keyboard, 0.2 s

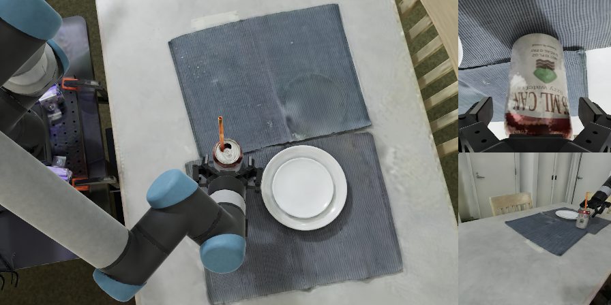R -1 1044 215, 3 71 71, -100 0 5, 85. Camera 1132, 0 98 22, 100 0 0

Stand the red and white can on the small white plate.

> f1 w1 x22
